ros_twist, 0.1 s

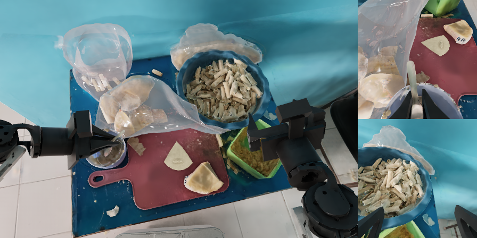R 445 -246 168, 93 -1 -38, 12 -95 30, 89. L 429 107 84, 13 -80 -58, -99 -16 0, 13. Camera 271 -24 569, 39 -5 -92, -7 -100 3

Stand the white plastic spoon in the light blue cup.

right_twist: {linear: {x: 0.000, y: 0.000, z: 0.000}, angular: {x: 0.00, y: 0.00, z: 0.00}}
right_gripper: {position: 0.089}
left_twist: {linear: {x: -0.003, y: 0.004, z: -0.011}, angular: {x: 0.00, y: 0.00, z: 0.00}}
left_gripper: {position: 0.007}
